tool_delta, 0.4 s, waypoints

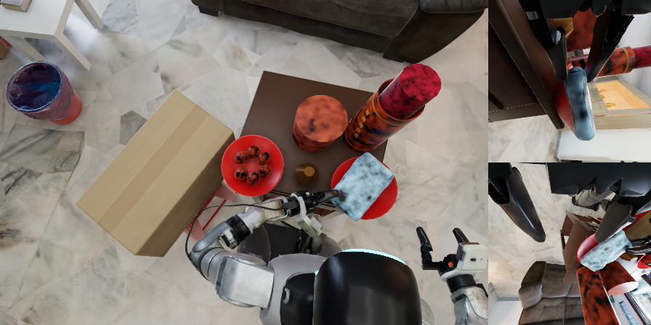R 439 727 31, 0 43 90, -100 -1 0, 78. L 224 810 132, 93 21 28, 20 -98 7, 27. Camera 1609, -1 96 26, 100 1 0

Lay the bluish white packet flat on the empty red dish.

R500500500500500500501 L501499498500500500512
